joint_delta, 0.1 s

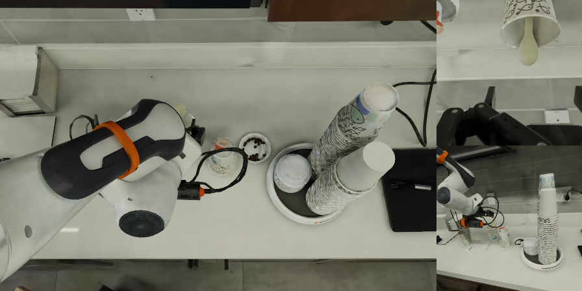R joints 45 9 -38 -135 134 158 -141, 602 70 209, 74 30 -60, -38 93 0, 84. Camera 331 -176 953, 32 16 -93, 42 -91 -1

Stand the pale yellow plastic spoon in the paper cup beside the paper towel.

R504487497493494505506501
